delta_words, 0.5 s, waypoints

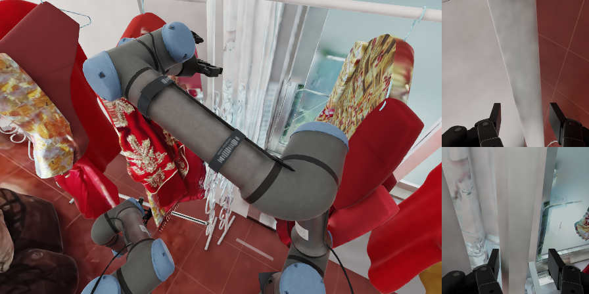R -21 331 683, 64 41 65, 71 0 -70, 53. L -596 1396 727, -24 53 81, -35 73 -59, 52. Camera 1960, 1 74 68, 100 -1 0

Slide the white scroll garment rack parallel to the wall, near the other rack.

R right 1 near 1 tipaway 0 open 1 L left 1 up 4 away 3 tipaway 0 open 1
